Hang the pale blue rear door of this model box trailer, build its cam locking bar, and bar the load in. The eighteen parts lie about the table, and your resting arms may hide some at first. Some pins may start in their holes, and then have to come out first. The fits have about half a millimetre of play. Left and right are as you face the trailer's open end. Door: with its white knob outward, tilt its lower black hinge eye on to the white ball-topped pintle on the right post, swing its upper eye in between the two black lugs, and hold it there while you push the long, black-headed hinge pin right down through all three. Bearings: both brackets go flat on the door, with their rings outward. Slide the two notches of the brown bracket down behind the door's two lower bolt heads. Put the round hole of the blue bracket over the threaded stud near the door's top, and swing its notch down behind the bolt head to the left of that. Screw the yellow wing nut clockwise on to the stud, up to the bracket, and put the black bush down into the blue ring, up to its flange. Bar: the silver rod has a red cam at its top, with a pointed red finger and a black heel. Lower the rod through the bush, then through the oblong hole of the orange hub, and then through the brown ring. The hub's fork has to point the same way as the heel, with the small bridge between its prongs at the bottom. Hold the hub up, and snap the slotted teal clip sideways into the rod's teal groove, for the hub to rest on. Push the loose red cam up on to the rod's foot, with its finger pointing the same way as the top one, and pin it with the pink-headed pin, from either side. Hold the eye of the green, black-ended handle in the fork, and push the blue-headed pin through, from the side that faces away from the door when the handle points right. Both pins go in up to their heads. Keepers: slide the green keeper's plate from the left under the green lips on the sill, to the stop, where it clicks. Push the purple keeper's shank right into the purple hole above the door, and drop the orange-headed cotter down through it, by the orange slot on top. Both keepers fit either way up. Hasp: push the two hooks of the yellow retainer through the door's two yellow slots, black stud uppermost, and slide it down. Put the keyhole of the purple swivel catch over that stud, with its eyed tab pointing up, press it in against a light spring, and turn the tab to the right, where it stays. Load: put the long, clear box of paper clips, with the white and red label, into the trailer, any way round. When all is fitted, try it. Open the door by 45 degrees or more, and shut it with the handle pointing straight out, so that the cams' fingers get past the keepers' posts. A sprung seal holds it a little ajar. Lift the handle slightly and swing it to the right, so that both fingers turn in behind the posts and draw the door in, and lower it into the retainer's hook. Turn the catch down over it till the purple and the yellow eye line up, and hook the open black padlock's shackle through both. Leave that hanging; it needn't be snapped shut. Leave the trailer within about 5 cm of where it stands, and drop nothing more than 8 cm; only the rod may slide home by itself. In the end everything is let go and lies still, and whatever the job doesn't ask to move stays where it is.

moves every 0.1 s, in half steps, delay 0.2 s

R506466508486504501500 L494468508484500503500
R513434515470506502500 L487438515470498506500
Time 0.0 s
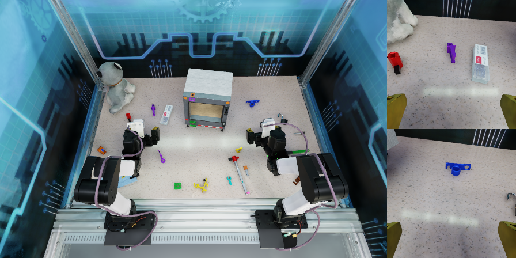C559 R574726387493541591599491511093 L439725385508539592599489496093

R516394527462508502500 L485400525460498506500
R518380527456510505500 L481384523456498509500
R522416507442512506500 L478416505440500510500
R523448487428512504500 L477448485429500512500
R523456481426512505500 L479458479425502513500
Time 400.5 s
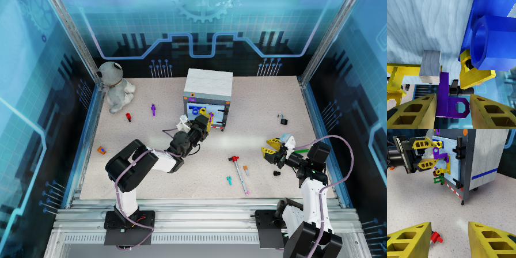C559 R566699351425522563565501576033 L515697381562493578488401500032

L502500504
L502500504
hold
hold
hold
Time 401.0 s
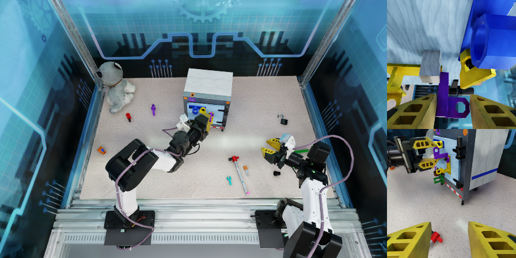C559 R566699351425522563565501576033 L515697381562493578488401500032

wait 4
L506500498501500510490
L510500495501500520490
L512500495502500530490
L512502495502498538490
L512502497503498542490
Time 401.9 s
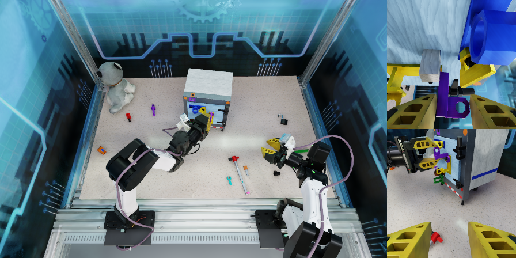C559 R566699351425522563565501576033 L515697382563493578490400499032

L510504497503496544490
L508504500503496544490
L510506497503496546490
L510506497505494546490
L508506498505494546490
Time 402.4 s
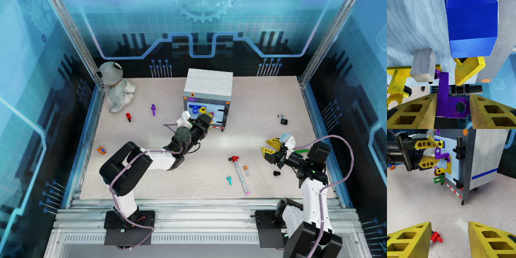C559 R566699351425522563565501576033 L516697382563504577509400497032

L506508498505494546490
L504508496503496546490
L504508496503496546490
L502508494505494544490
L502510494505494544490
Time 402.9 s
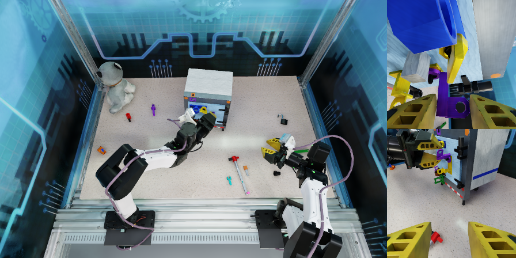C559 R566699351425522563565501576033 L518698382560517578533406495032

L502510492505494544490
L500510492505494544490
L498510492505494544490
L498510492505496544490
L498512492505496544490
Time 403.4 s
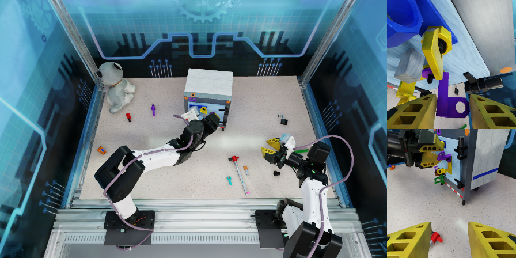C559 R566699351425522563565501576033 L519698382554526580551414494032

L498512492505496544490
L498512492505496544490
L498512492505496544490
L498512494505496544490
L496512494507496544490
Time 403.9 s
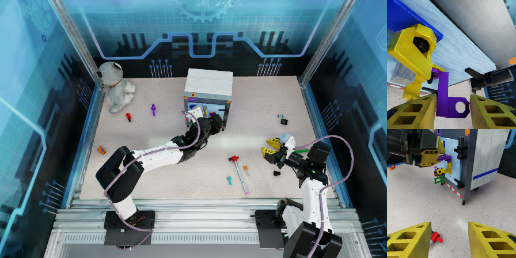C559 R566699351425522563565501576033 L520699381546537581570429493032

L496512494507496542490
L496514494507496542490
L496514494507496544490
L494514494507496544490
L494514494507498544490
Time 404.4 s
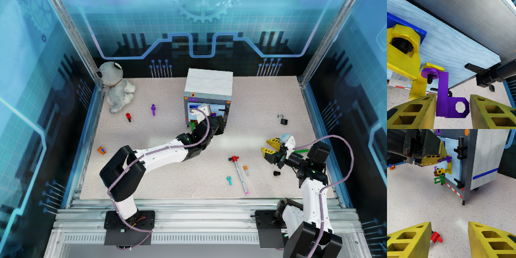C559 R566699351425522563565501576033 L521700381538543582582444492032

L494512494504498534490
L492508494503498524490
L492508494503498516490
L492506494503498512490
L492506494503498510490
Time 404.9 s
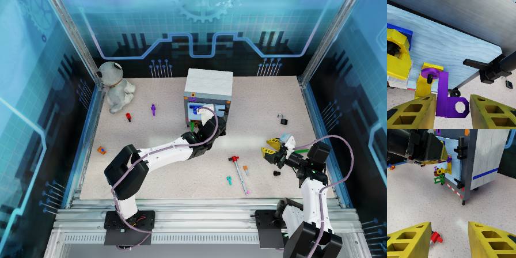C559 R566699351425522563565501576033 L521701381530547583590458491032

L492506494503498510490
L492506494502496508490
L492506496502496506490
L492504496
L492504498
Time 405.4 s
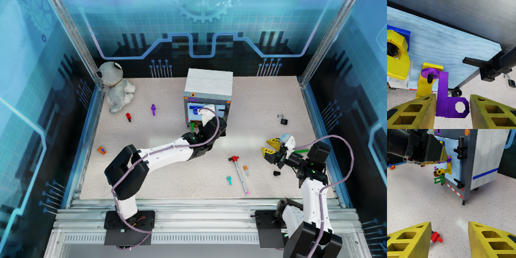C559 R566699351425522563565501576033 L521701381529547583592461490032

L494504498
L494504498
L494504498
L496504498
L496504498
L496504498
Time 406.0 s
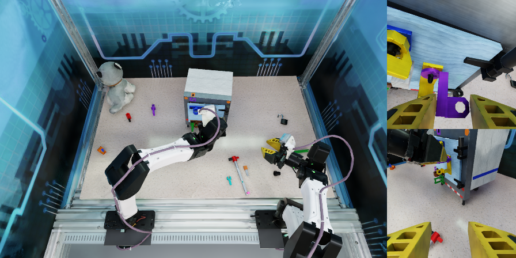C559 R566699351425522563565501576033 L521701381528547584592462491032

L496504498
L496504498
L496504498
L496504498
L496504498
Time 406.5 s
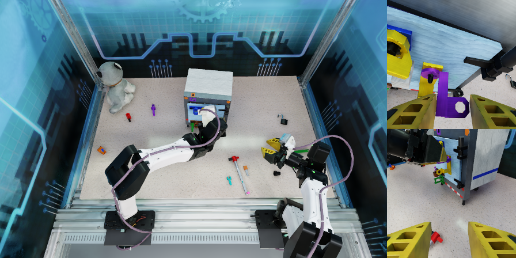C559 R566699351425522563565501576033 L521702381528546584592462491032

L494504498498502500534
L494504500498504500534
L496502498498504500529
L504484502
L508474506504504494500
L508474506504504492500
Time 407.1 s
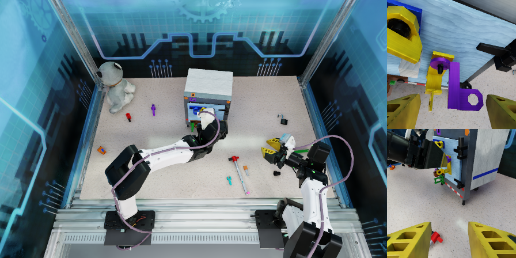C559 R566699351425522563565501576033 L519705380526549583593465492065

L508474506504504492500
L508474506504504492500
L508474506504504492500
L510474503504504492500
L510474503504502492500
L510474501504502494500
L508474504504500494500
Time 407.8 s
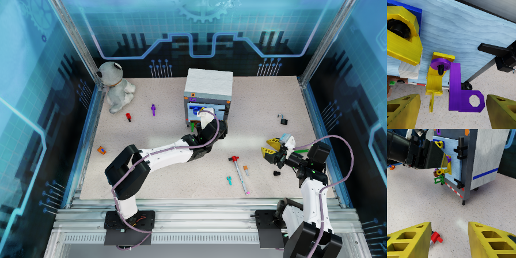C559 R566699351425522563565501576033 L519706380527550582593465491065

L506476504504500494500
L504482502
L502492500
hold
hold
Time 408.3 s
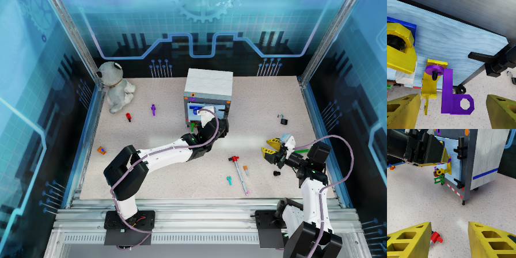C559 R566699351425522563565501576033 L520703380529548583592462490065

hold
R504508496495496486516 L501498490
R507518492490492473516 L501494480
R509522489487488459508 L496488472
R509534485483486453500 L490488467
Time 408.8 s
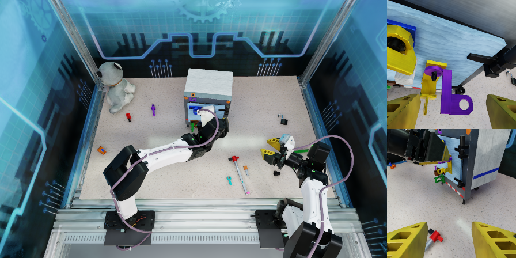C559 R566699351425523562564499577045 L520702380529547583592462490065

R507546476481484449500 L481486445
R506548470479484447500 L470492428496498506500
R508542471481484449500 L438518434501506512500
R510540473481486451500 L411538453505514518500
R511534477483488459500 L416552475507514520500
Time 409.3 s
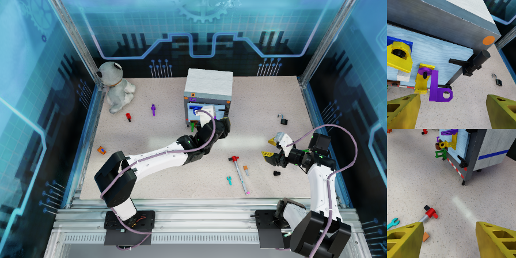C559 R568703350430548554556489582049 L520692373534542584589457485065

R511532479482488461500 L423544491515522517500
R513528481481490459500 L432536494521532513500
R513524483484490465500 L443532489519532511500
R515524483484490463500 L443524489523536509500
R517526483484490461500 L449518487525542509500
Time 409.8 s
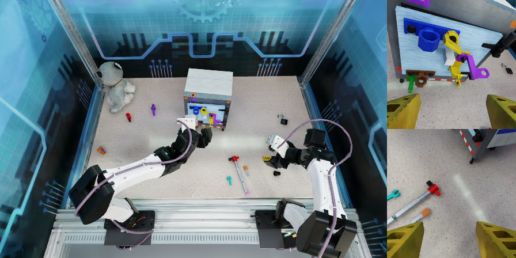C559 R569709347441567544546483587049 L501698369538539584590465475065

R515522485486492463500 L451524485523538509500
R517522483486492461500 L451526483523542511500
R521522483483492459500 L453526479525546511500
R519518485486492463500 L457528479523542511500
R521520487486492461500 L456528475523546511500
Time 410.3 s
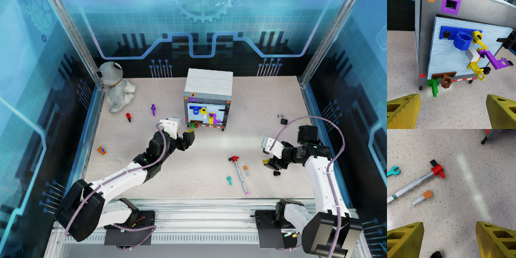C559 R570713345454581536536480591049 L486700370550530581586472457065

R523522485485492459500 L458526470525550511500
R521518487486492463500 L460526470523546509500
R523518487486494461500 L458530465523548509500
R525518486485494459500 L460532462523554511500
R523514487486494463500 L462540464519548511500
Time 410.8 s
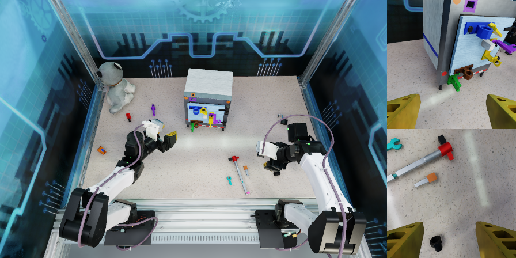C559 R572717344469591528525480595049 L470702370562522575578483440065

R525514484486496461500 L462550462515550511500
R527516484485496457500 L461550456517556509500
R525514484486496461500 L463548458512550507500
R529514484485498457500 L484530465508538504500
R533514486485496451500 L512514467506532500500
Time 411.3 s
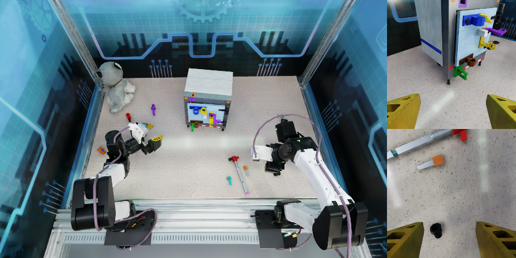C559 R573720342487597520512482598049 L456706369575517564565496424065

R531516484485494445500 L520520473496522496500
R535518482484494443500 L517528479490516495500
R539516482484494441500 L513530483488512495500
R543514481484494439500 L511530485488510497500
R545518481484494439500 L509524489488506497500
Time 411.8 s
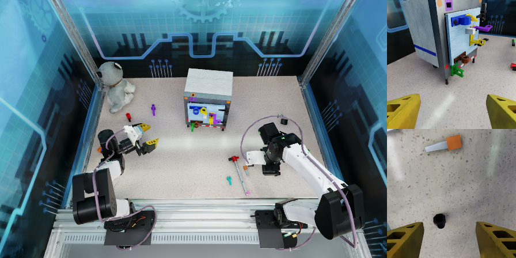C559 R574726340513599511499489599049 L455705367582513555555504417065

R545516483486494441500 L506518492490504497500
R541508485491496452500 L502516494490500497500
R543506485494500464500 L502514496492500498500
R543508485494502474500 L502510496494500498500
R541512483493502478500 L500508496
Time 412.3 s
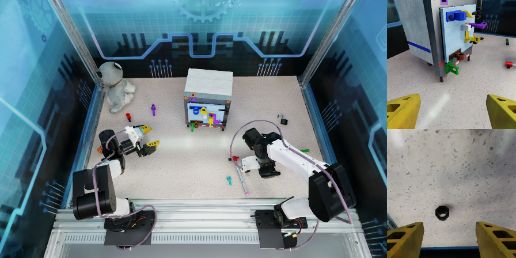C559 R576730339535594507491496600049 L456707366584514553553501415065

R537518482493500480500 L500506498
R535518486493500482500 L500504498
R535518490495500484500 L502504498
R533518490495500484500 L500504498
R531514490495498484500
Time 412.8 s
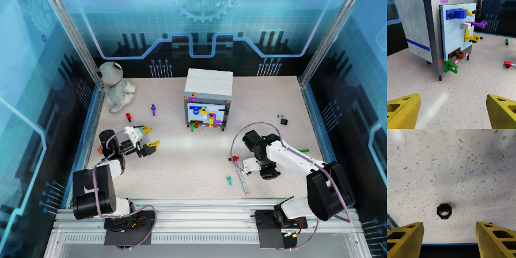C559 R579732338539592506492497600049 L456708366584515553553500415065

R527510490493498484500
R525506490493498484500
R525504488493498484500
R525502488493498486500
R525502486493498486500
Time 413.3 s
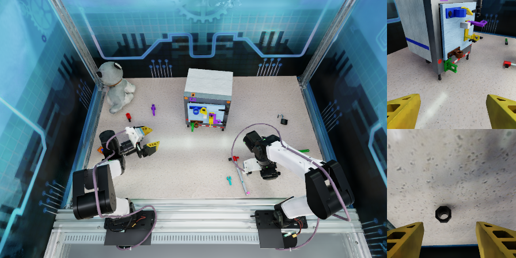C559 R580734338539592506493496600049 L456708366584515553553499415065

R521502487493498488500
R515502487493498490500
R509498491496498494500
R506498492
R504498492
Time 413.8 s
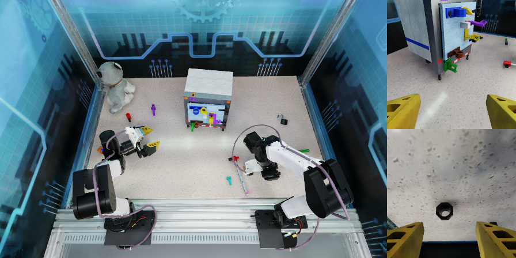C559 R582735338544590506492498600049 L456709366584515553553499415065

R504500492
R502500494
R500500496
hold
hold
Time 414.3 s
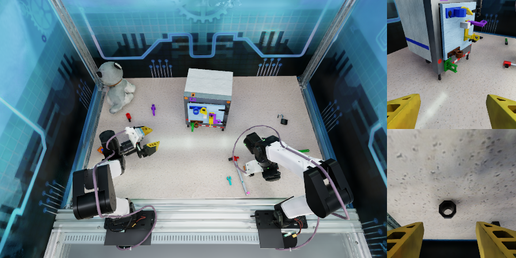C559 R583735337545589504491500600049 L456709366584515553553499415065

hold
R508514500
R516524501
R518532505
R511528515506500502500
R505526524510498503500
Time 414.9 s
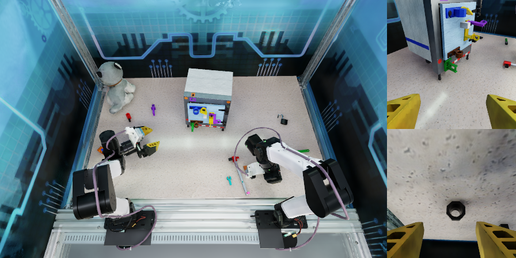C559 R586737334546589501492503600049 L456709366584515553553499415065

R501518524510498503500
R501518524508498504500
R499516524508498502500
R501520522508500502500
R503522518508500502500
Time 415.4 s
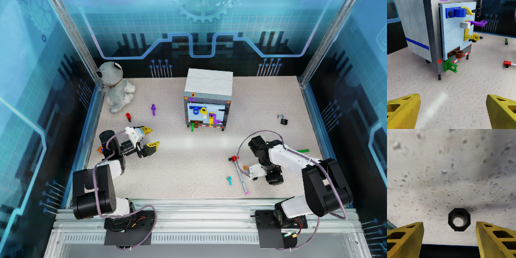C559 R588740334545589501492503600049 L456708366584515553553499415065

R503518520508500502500
R501512520508498502500
R497508522508498502500
R497506520508500502500
R497506518508500502500
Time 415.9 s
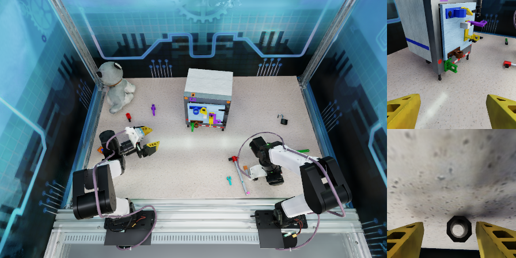C559 R589743335545589501492503600049 L456708366584515553553499415065

R497504516508500502500
R497504516508500502500
R499504514506500500500
R499502510
R500502506
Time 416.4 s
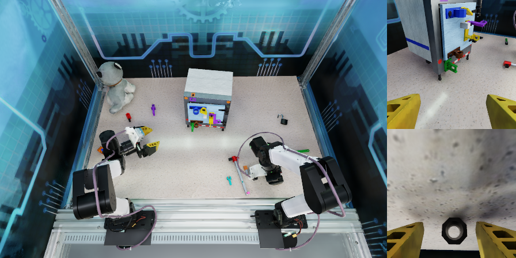C559 R589743336545589503492501600049 L456708366584515553553499415065

hold
hold
hold
hold
hold
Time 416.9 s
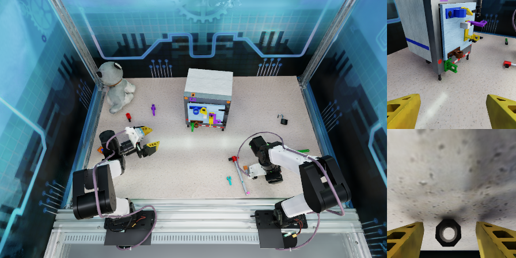C559 R589744337545589504492499600049 L456708366584515553553499415065

R500500498500500500460
R500500500500500500460
R500500500500500500471
R500500498500500500479
R500500500500500500479
R500500500500500500479
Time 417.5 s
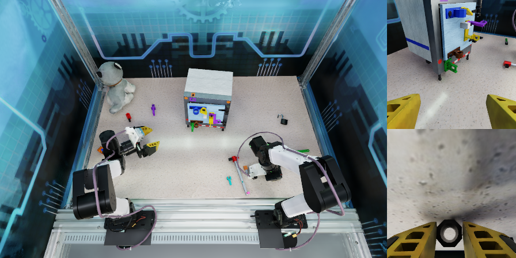C559 R589744337545589504492499600022 L456708366584515553553499415065

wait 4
R496470500
R492440502502500502490
R465408518513508511490
R436384538525514520490
R414382543532522528490
R404390534530528532490
R402398530526532538490
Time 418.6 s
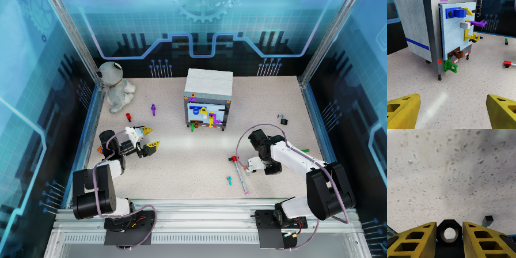C559 R584732342542590511494490599022 L456708366584515553553499415065

R400402530527534542490
R396408534523534547490
R392418537519532549490
R396434534513528547490
R402444532509526548490
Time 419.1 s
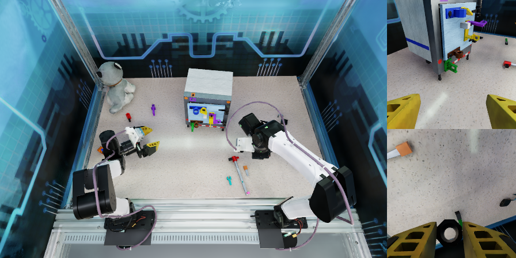C559 R566712353526593526512470595022 L456708366584515553553499415065

R413454525507522544490
R412452527507520544490
R408450530507518546490
R408450532507516544490
R406448534509516546490
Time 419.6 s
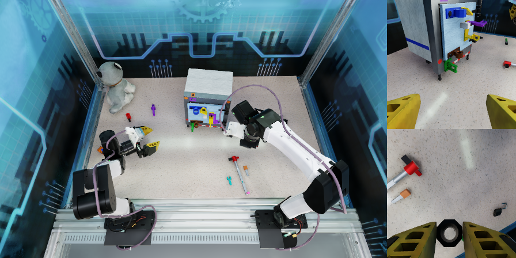C559 R553703360511594531531467589023 L456708366584515553553499415065

R404446536509516548490
R406446534511514547490
R400442540513514549490
R395436547515516551490
R395436549515514551490
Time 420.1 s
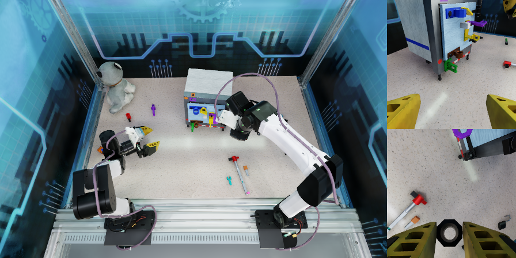C559 R540697366496594535546471584023 L456708366584515553553499415065

R391432551515514553490
R391430551517514555490
R393428549517514553490
R391426549517514555490
R389420551517514555490
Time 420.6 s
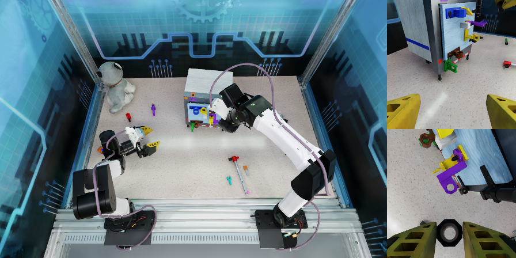C559 R527691374482589542560477577023 L456708366584515553553499415065

R404430542517510549490
R406428542517508549490
R406426540517508549490
R403426544517508549490
R404428542517508549490
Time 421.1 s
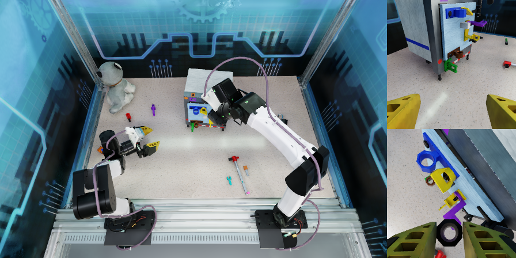C559 R516685380471583548570484570023 L456708366584515553553499415065

R414438535517506545490
R422442533517504541490
R428444528516502539490
R431452526514500535490
R437458524514500533490
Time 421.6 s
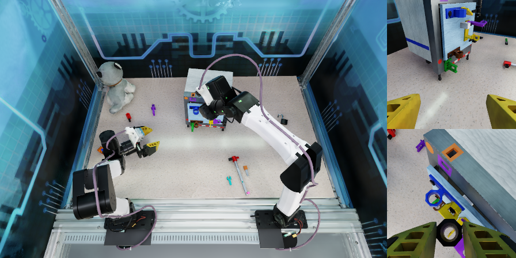C559 R508683385464576554576490564023 L456708366584515553553499415065

R439464520512500531490
R443472518512498529490
R447482513510498525490
R451492511509496523490
R453490511509496521490
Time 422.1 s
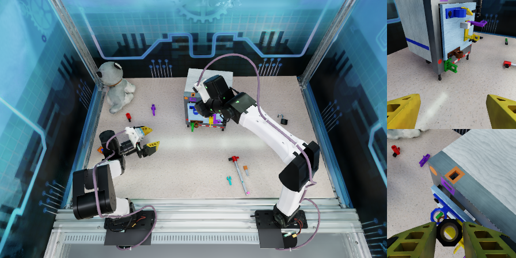C559 R504682387460571558578494562023 L456708366584515553553499415065

R457486511509496521490
R458480509509496521490
R458482509509496521490
R460484506509496519490
R462478506509496519490
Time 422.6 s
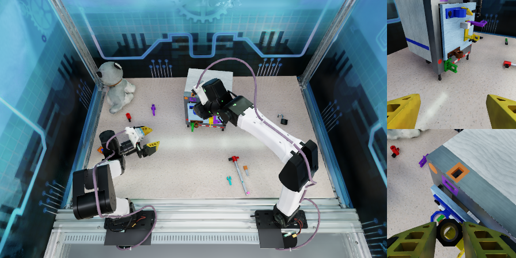C559 R503685388459571558579495561023 L456708366584515553553499415065

R462470504509494519490
R462466504509494519490
R462466504509494519490
R464466504509494519490
R464466504509494519490
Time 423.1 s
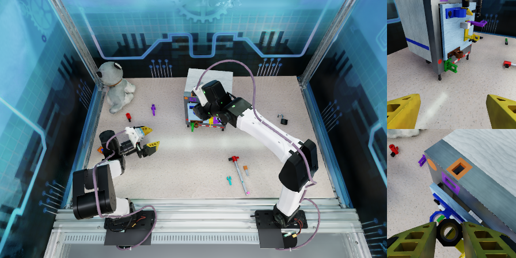C559 R503687388459570558579495561023 L456708366584515553553499415065

R468470502507496518490
R474476502507496514490
R484482503504498508490
R494488502
R500494502
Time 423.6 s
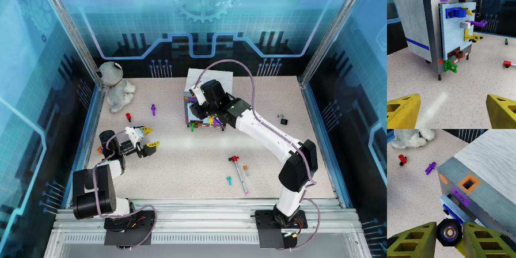C559 R498684388453565559578499563023 L456708366584515553553499415065

R500496502
R502496502
R502496502
R502496502
R502496502
R502496502
R502496502
R502496502
R502496502
R502496502
R504502502
R506508502
R508514504500498500490
R508516502
R506522500
R508528500
R508524500
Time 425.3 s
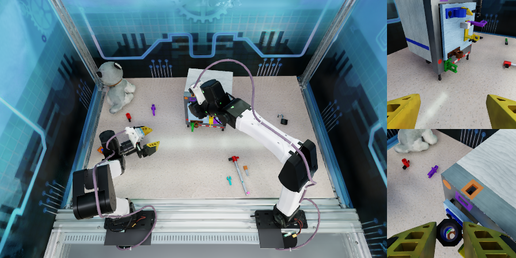C559 R498684389452565559578500563023 L456708366584515553553499415065

R508514500
R506506502
R508506502
R508508500
R508508500
